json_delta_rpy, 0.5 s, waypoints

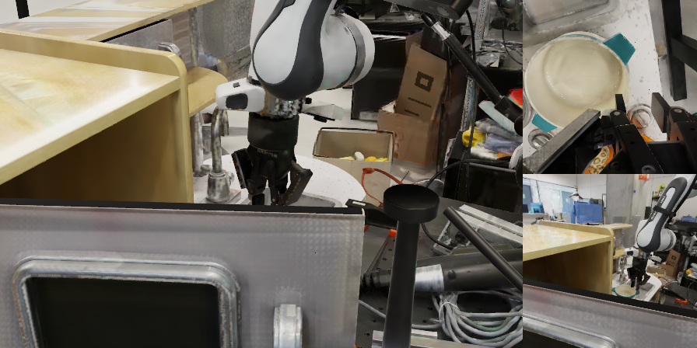R 506 -139 129, 1 10 -100, -98 18 1, 32. Camera 90 635 626, 43 -79 -44, -88 -48 0

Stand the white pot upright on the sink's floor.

{"arm": {"position": {"x": 1.8, "y": 7.4, "z": -67.9}, "rotation": {"roll": 0.3, "pitch": -0.1, "yaw": -1.7}}}
